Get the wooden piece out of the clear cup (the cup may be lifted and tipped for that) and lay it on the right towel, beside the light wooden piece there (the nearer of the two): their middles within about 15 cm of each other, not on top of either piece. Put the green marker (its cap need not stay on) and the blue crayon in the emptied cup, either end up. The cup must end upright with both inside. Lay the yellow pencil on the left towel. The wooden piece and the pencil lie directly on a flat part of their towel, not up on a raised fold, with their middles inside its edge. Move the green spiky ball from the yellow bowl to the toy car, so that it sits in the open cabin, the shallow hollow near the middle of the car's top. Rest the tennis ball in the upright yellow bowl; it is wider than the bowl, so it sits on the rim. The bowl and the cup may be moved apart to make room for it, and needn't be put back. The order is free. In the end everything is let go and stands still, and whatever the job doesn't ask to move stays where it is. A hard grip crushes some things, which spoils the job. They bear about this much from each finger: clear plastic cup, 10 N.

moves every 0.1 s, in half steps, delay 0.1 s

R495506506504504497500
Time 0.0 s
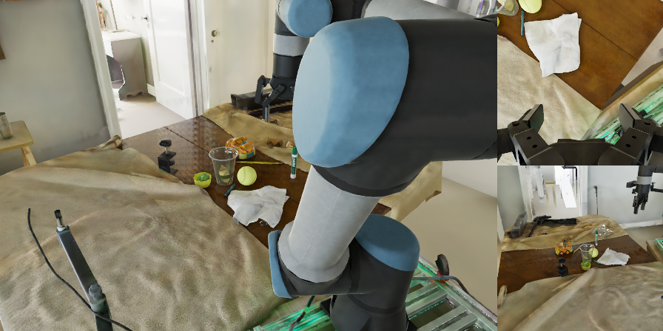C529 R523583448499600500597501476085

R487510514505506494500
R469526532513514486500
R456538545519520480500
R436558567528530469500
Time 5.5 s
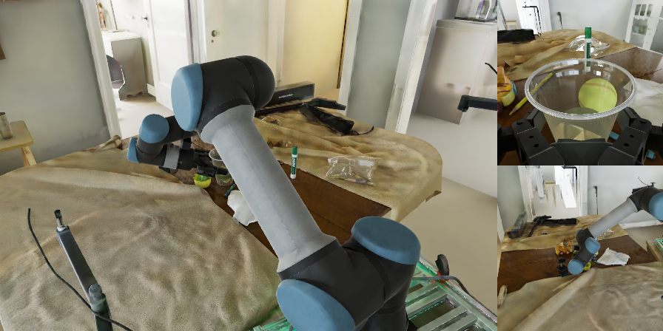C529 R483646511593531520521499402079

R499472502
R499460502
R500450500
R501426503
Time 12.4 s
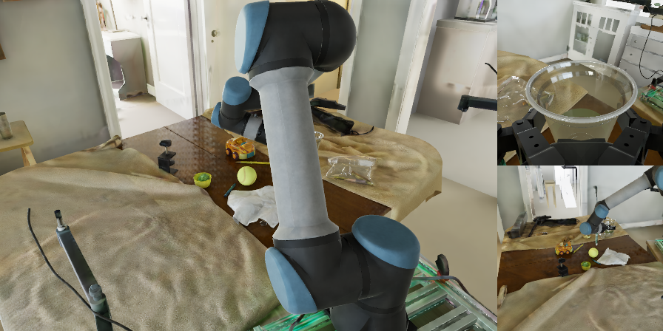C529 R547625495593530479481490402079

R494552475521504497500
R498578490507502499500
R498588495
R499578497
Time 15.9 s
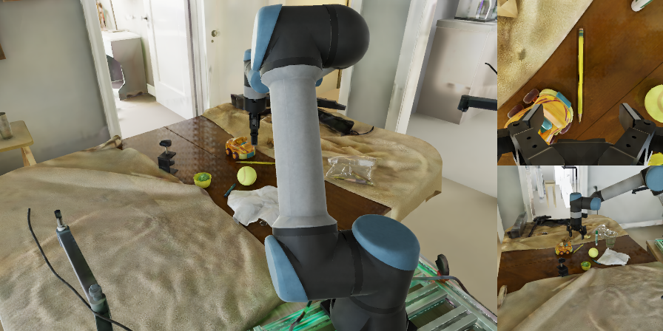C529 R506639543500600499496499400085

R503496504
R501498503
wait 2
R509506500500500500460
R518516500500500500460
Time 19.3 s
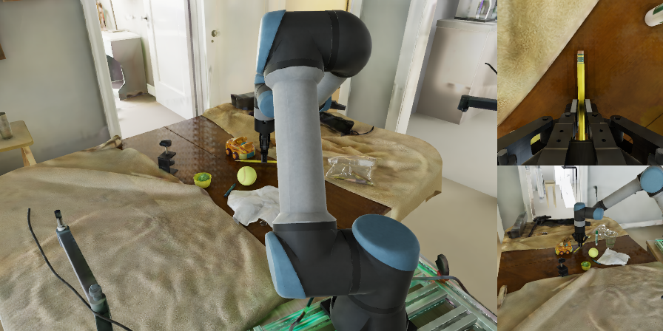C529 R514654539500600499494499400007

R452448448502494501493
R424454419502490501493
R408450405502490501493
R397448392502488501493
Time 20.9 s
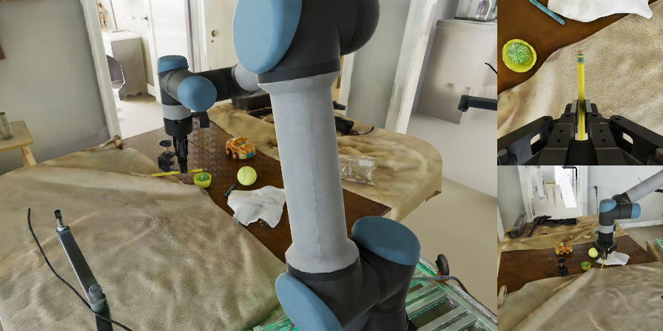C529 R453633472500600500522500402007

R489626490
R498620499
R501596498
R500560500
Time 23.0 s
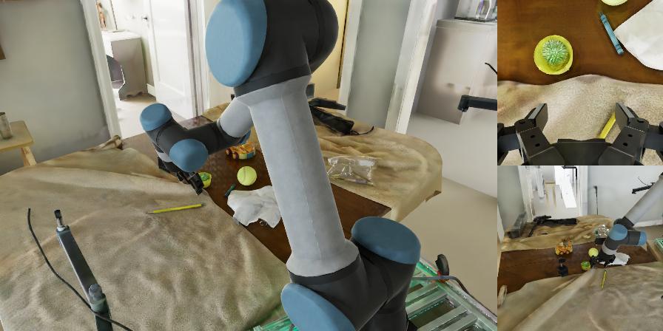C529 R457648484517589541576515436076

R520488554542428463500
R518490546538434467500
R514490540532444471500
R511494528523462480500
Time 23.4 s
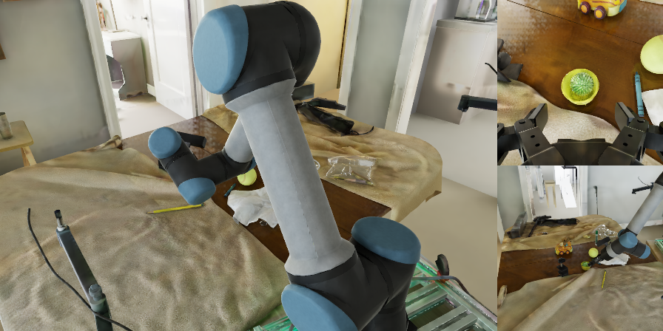C529 R460646493511572569597507478076

R508496520516476485500
R505500509505490494500
R503502504
hold
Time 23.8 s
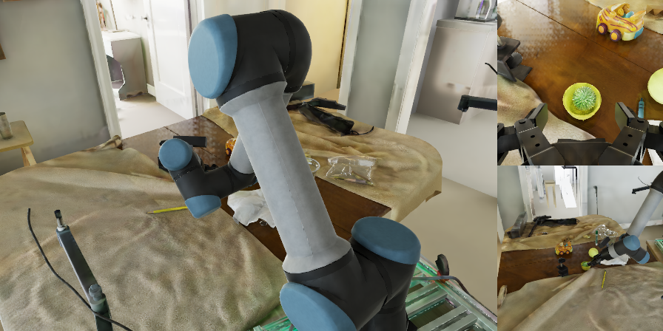C529 R461646496506565576600499493076

R501498503
R501498503
R501498503
R501498503
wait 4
R500504509
R501510516
R502528532
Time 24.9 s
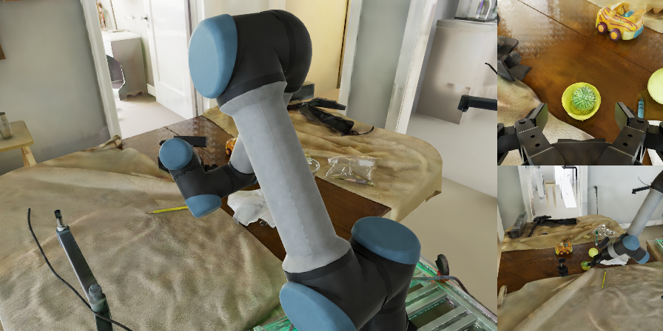C529 R462646498506565576600500493076

R503542544
R502546546
R503542539
R503532526
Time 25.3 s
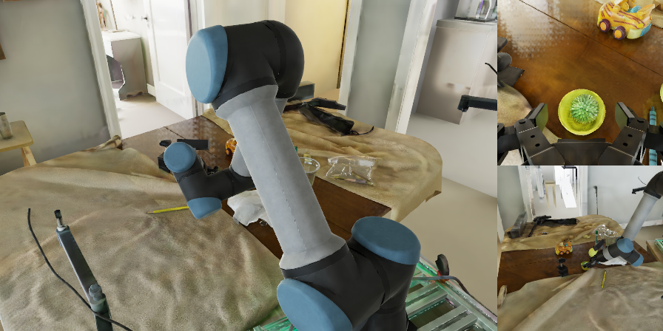C529 R462652504506564576600500493076

R502526519
R500514509
R500508504
R500504500
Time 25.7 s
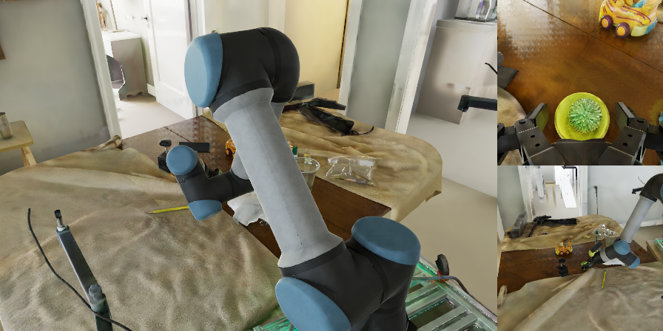C529 R462656508506564576600500493076

R500504500
R500504500
hold
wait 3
R500500500502500501460
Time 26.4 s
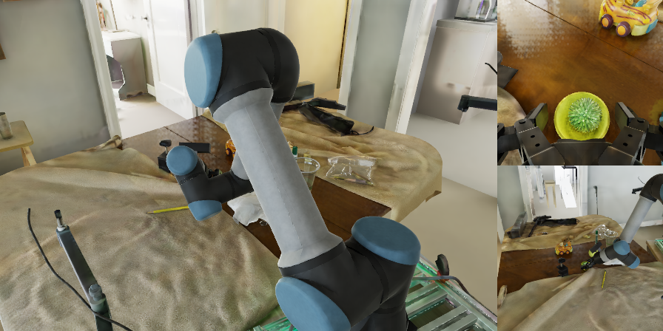C529 R462656508506565576600500493076

R500500500502500501460
R500500500500500500460
R501500498498500499460
R501500498493500501460
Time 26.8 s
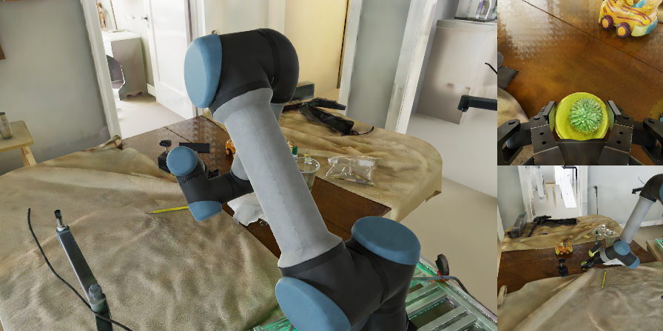C529 R462656508506564576600500493055

R501500498486500502460
R500496496468500502460
R501494494454500502490
R501492494433500505490
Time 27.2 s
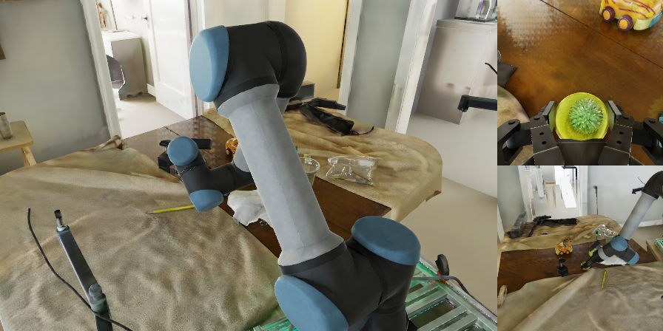C529 R462656507505573568600500493055

R499490497421500506490
R500490500412502508490
R499490502412502507490
R501490507416502508490
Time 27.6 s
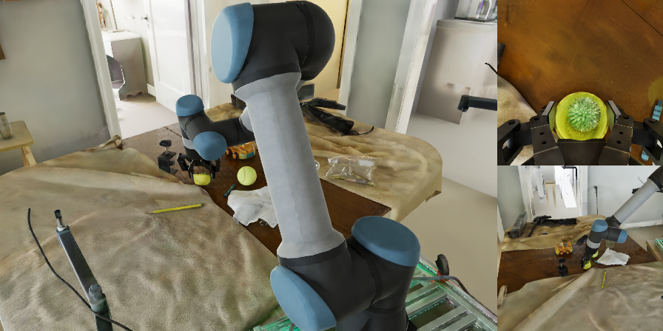C529 R463655507502599516600499492055

R498494508419500507490
R499500511420500508490
R499502511421500506490
R501502512430500506490
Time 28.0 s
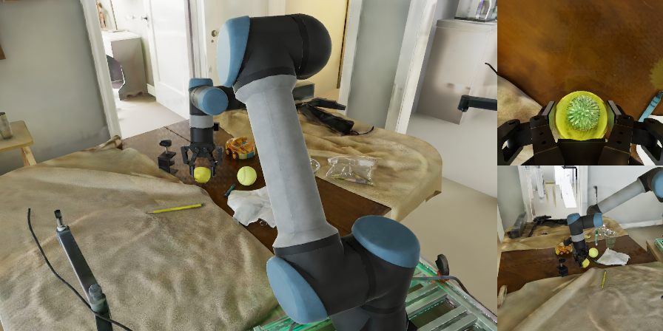C529 R462655508498596471600500493055

R501502512437500505490
R502502510447500503490
R500502509452500503490
R500502509456500503490
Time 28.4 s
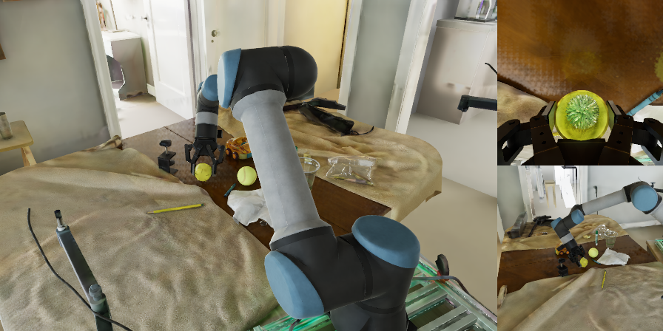C529 R463654510495575434600500493055

R500502509456500503490
R500502509465500503490
R501502507475500501490
R501502503488500501490
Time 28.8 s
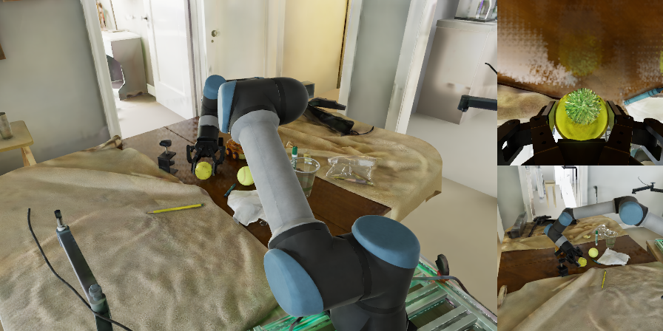C529 R463654511494557418600500493055

hold
hold
hold
hold
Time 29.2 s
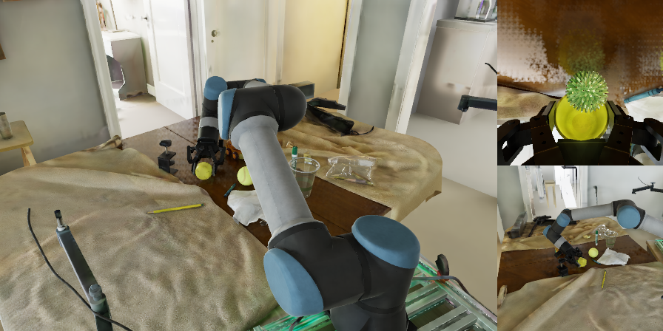C529 R463655511494556417600500493055

R500498500507500499490
R501498498513500500490
R501492494534500499490
R498486490548500497490
R495482487570500494490
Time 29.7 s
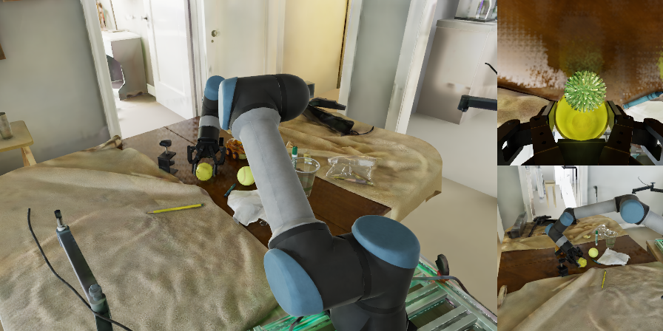C529 R463655510495569428600500493055

R495482487580500494490
R496488485590500493490
R495490487592500493490
R496494489593500492490
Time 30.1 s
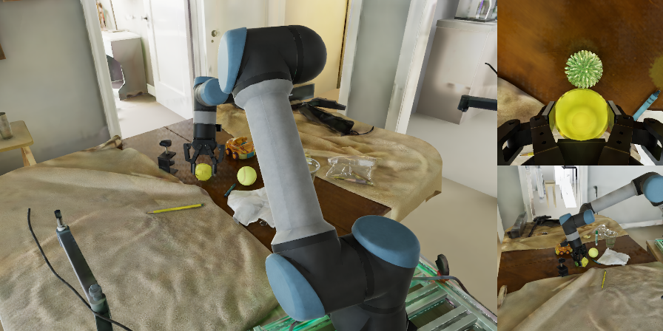C529 R463654508498596474600500492055

R496494489592500493490
R496496494592500493490
R497498496592500493490
R499500497590500493490
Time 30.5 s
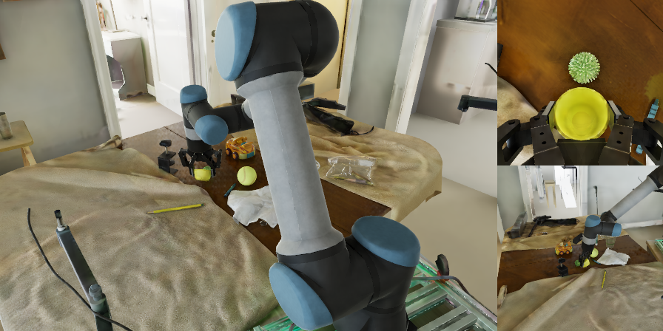C529 R463654508502597525600500492055

R499502497586500493490
R498504495569500496490
R498506495555498496490
R498512495530498497490
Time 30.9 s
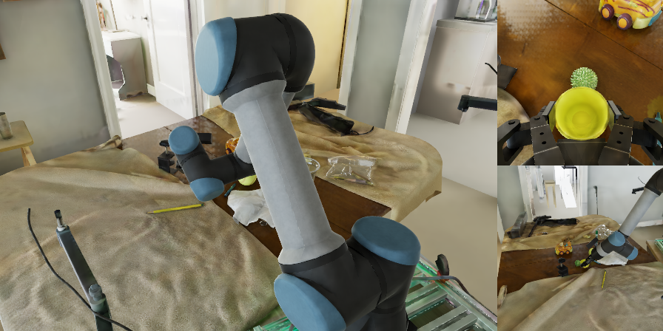C529 R463653508505570572600501492055

R498522495517500497490
R497516496
R497508496
hold
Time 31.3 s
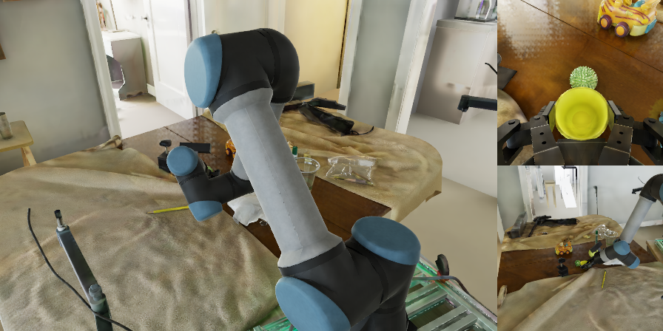C529 R463656508506564576600500492055

hold
hold
hold
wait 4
R500488500500500500521
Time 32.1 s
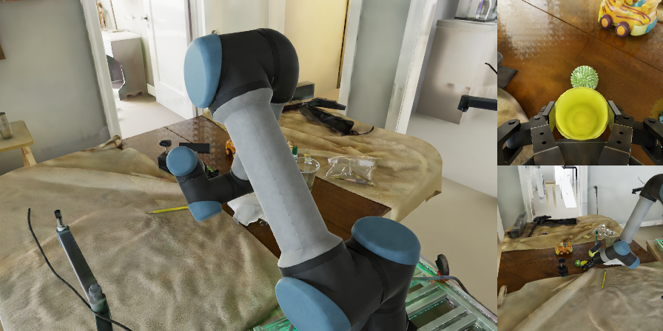C529 R462656507506564576600500492055

R500478500500500500521
R501466503491500500521
R501462507484498501515
R503472517463498502500
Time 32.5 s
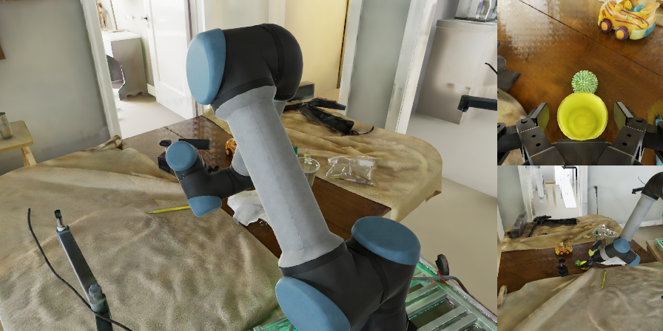C529 R462652508506566575600500493075

R506486525451500505500
R508494535433500505500
R509492537426500506500
R508490539424498505500
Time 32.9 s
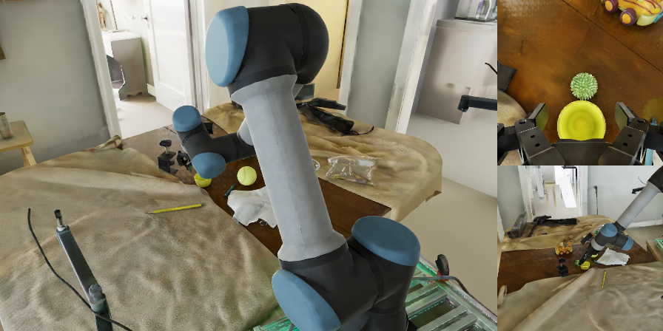C529 R463651512503591542600499494076

R507490537427500505500
R505496531443500503500
R506504525456500503500
R506528520479500503500
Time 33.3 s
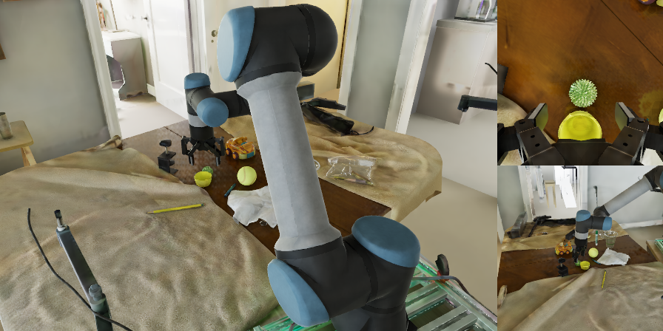C529 R464650517501600505600499494076

R504544520490500502500
R504546515
R504536511
R504518506
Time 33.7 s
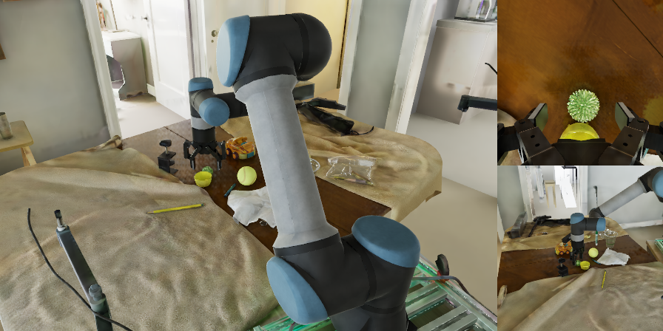C529 R464656520500600501600500495076

R503510504
R504504502
R504504502
R504502502
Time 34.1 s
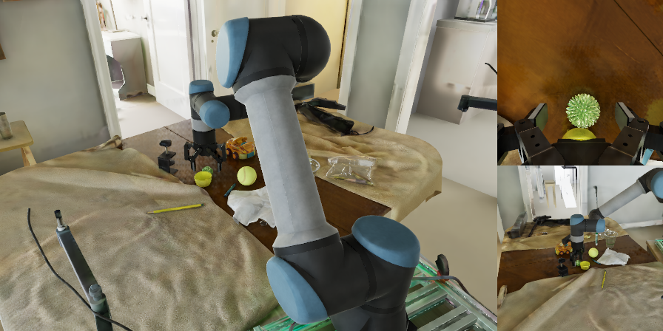C529 R464658520500600501600500494076

hold
hold
hold
hold
R500500500498500499460
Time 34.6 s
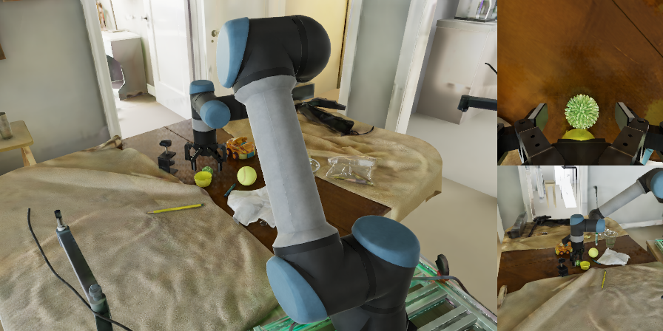C529 R465658520500600500600500494076

R500500500498500499460
R500500500500500500460
R500498500500500500460
R500498500500500500460
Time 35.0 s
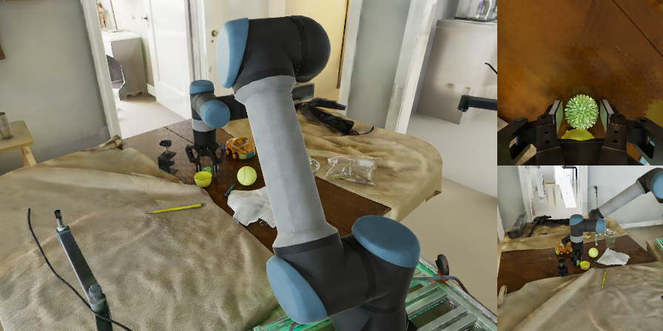C529 R465658520500600500600500494034

R499496502500500500466
R499486502502500501475
R500476500500500500475
R500446500500500500475
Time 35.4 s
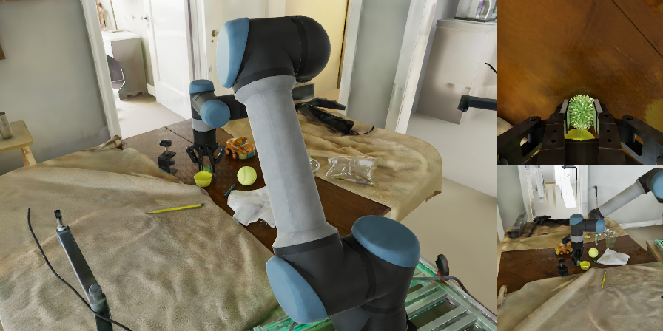C529 R465657520500600500600500494025

R499426502
R511420514502492501490
R523432527502484501490
R547452549502470501490
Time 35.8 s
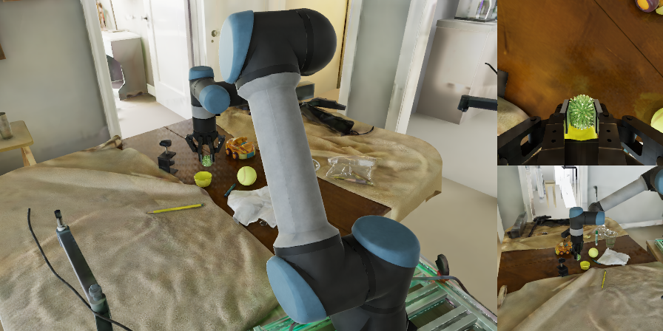C529 R467645522500600500600500499025

R562464565500460500490
R583470585500446500490
R592472594500440500490
R595472597500440500490
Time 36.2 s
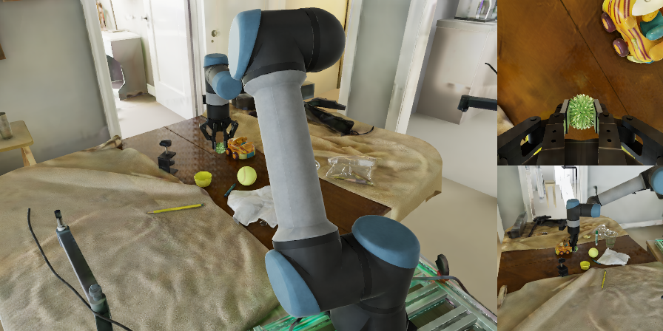C529 R478640533500600500597500524025

R591476593500442500490
R574480576500452500490
R563486562500460500490
R541492540500474500490
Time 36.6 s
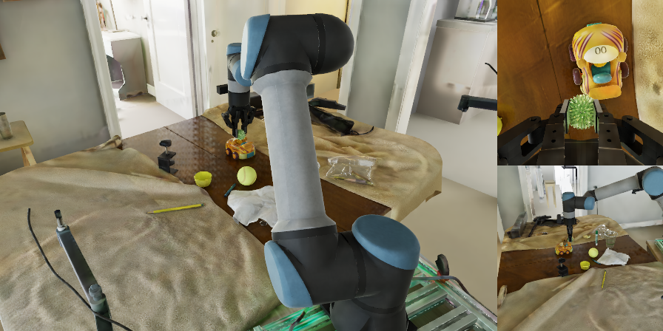C529 R494635550500600500582500558025

R526494528500482500490
R510498511500494500490
R504500506
hold
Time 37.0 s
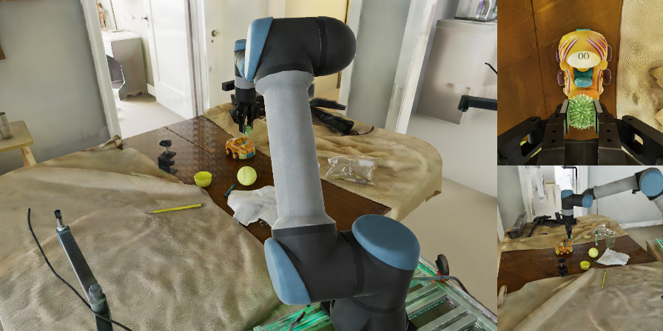C529 R498634554500600500577500563025

hold
hold
R497506507
R490510515500498500490
R482520529
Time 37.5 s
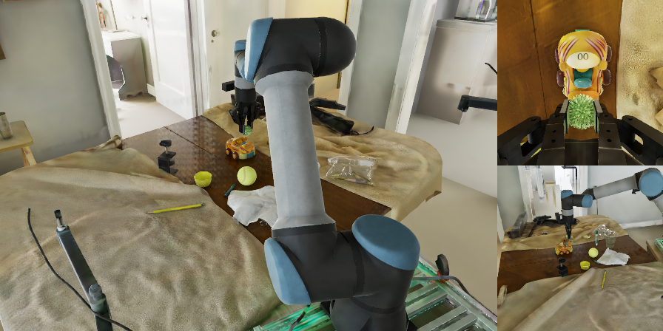C529 R497635555500600500577500563025

R474528536500496500490
R478536527
R487540514
R495534502
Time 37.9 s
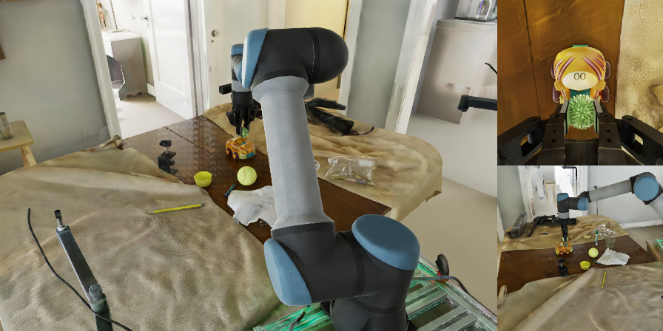C529 R495640560500600500576500565025

R494528499
R495516497
R495510496
R495504496
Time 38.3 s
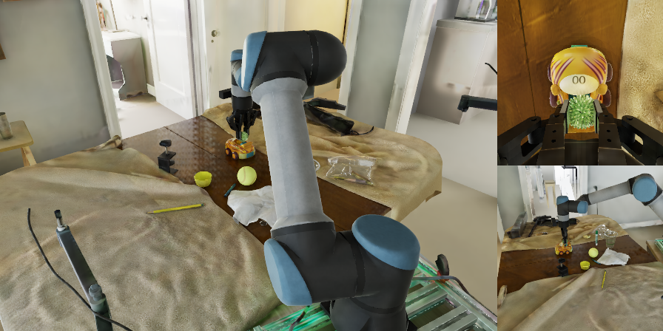C529 R494644560500600501576500565025

R495504496
R496502498
R496502498
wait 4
R498490499498498499540
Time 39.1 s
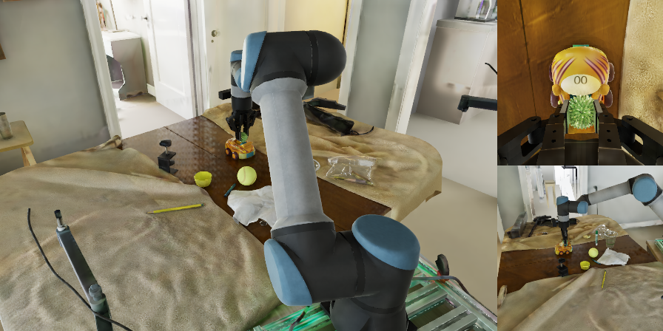C529 R494644560500600500576500565025

R500478500498498499540
R500464491500500500540
R503456484502502501540
R507470452502502501538
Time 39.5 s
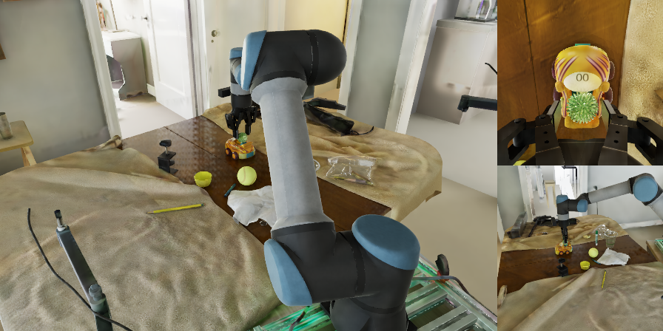C529 R494641559500600499576500565053

R511488427500502500526
R513508391500504500513
R514510375
R516514361502506501500
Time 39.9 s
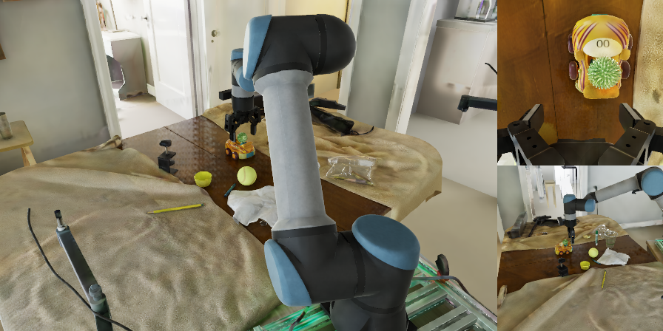C529 R496641544500600499577501564085

R518512362502506501500
R515512367502506501500
R514512375502504501500
R510518405
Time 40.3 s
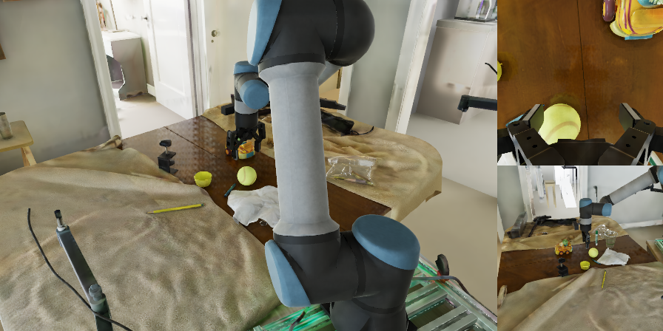C529 R499645516500600499579501561085

R507524430502504501500
R499538470
R495548491
R494542508
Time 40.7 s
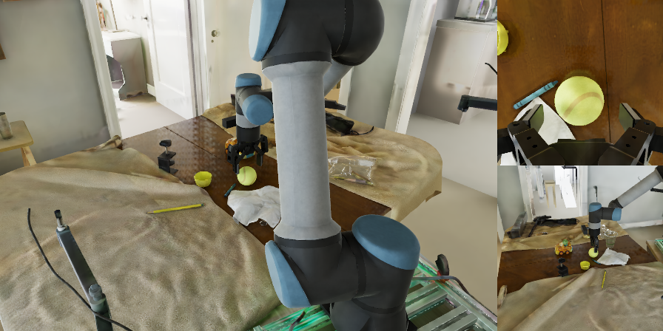C529 R499652508500600500580501560085

R497532505
R498514504
R499506502
hold
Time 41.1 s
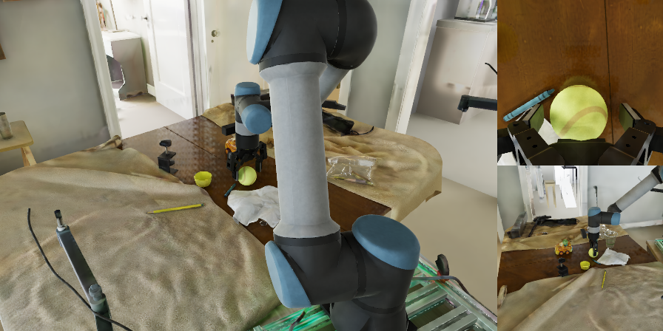C529 R499656508500600500580500560085

hold
R500498500500500500460
R500498500500500500460
R500498500500500500460
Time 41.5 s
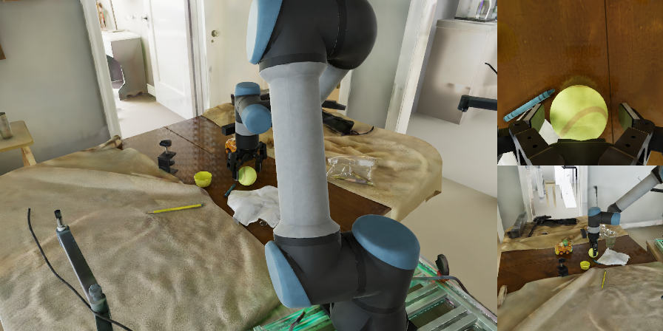C529 R499656508500600500580501560075

R500498500500500500460
R498488499500500500460
R498478499500500500460
R475464492501500498460
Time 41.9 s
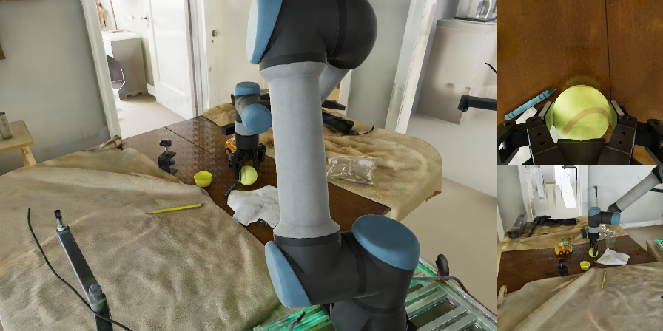C529 R499655508500600499580501560060

R453460486
R420450477
R403446471
R401446470
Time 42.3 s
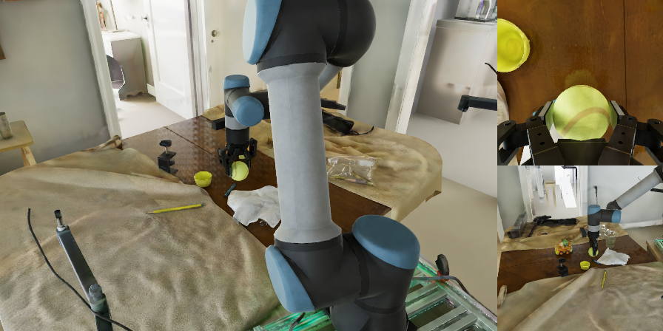C529 R487647504500600499580500560060

R414454472
R442466483
R461474490
R483486498
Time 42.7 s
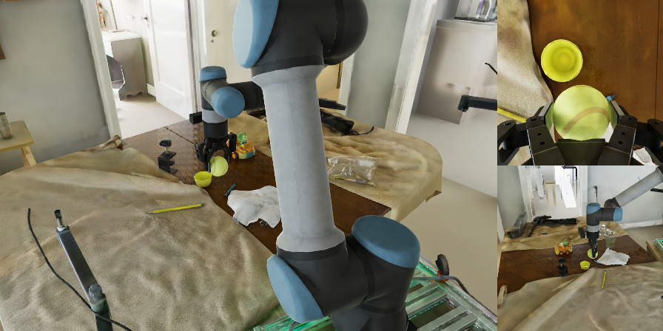C529 R475642500501600499580500560060

R494490499
R499494502
R499494502
R499496502
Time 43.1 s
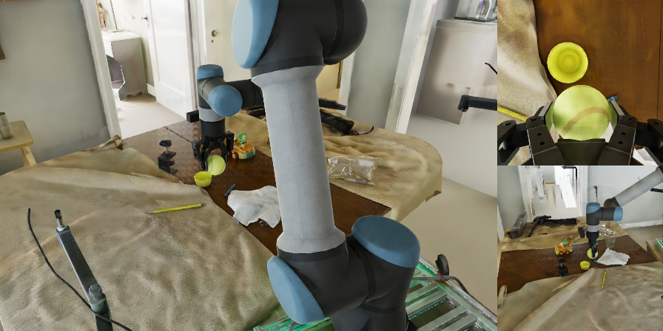C529 R474641500500600500580500560060

R501496503
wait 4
R489502508
R477506516
R449516531
R432524540
R444540533
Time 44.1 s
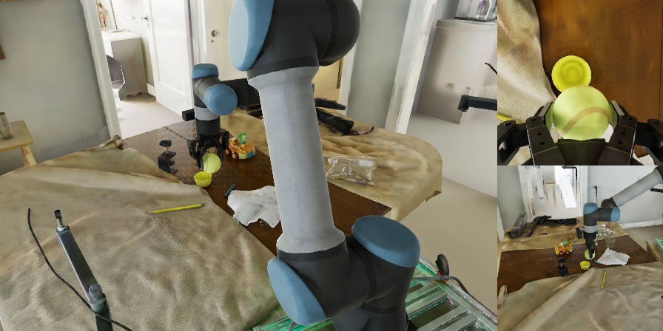C529 R466642505500600500580500560060

R467552517
R490552502
R494542499
R499524497
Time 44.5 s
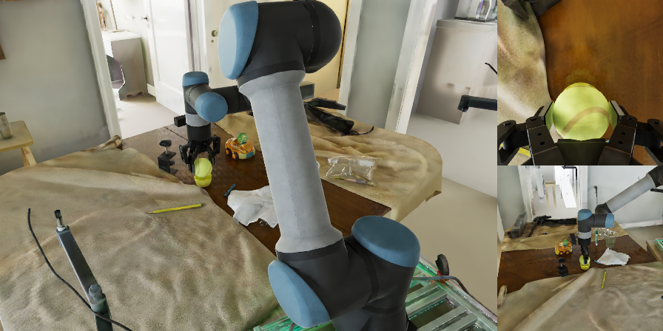C529 R462649507500600500580500560060

R499516497
R500510496
R500510496
R500506496
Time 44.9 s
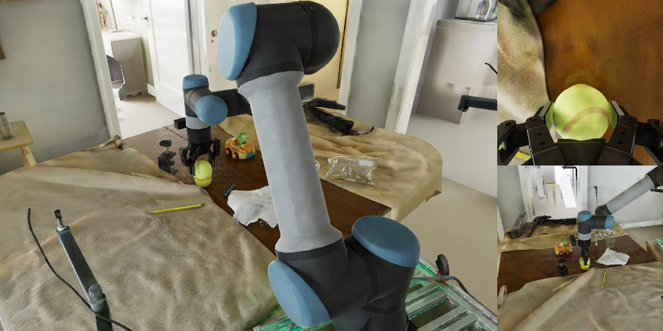C529 R462650507500600500580500560060

R501504498
hold
hold
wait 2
R500488500500500500516
